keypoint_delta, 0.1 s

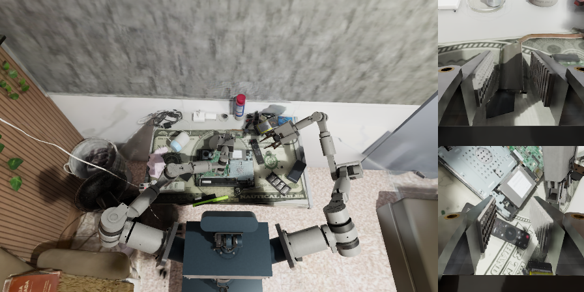R 262 1177 708, -65 76 -1, -53 -44 73, 33. L 62 1318 852, 10 58 81, 99 -1 -12, 37. Camera 1341, 0 86 51, 100 -1 0

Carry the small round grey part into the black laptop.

R500500500502502497497498503 L499502500506502498497503499
